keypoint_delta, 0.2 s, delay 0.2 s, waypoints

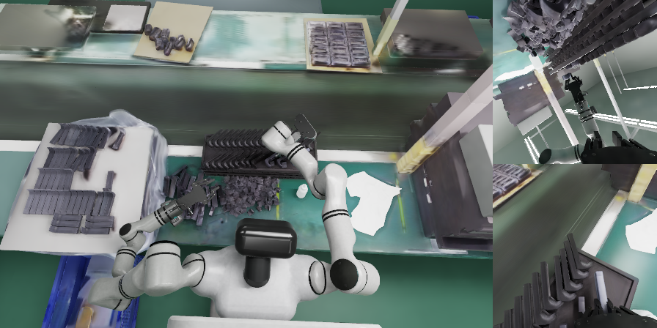R 221 1072 593, 36 89 27, 51 5 -86, 12. L -104 976 418, 85 -15 51, -52 -42 74, 26. Camera 1233, 1 89 46, 100 -1 0

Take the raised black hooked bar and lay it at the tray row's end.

R500514503508499490495498510 L501500500497498502502502496
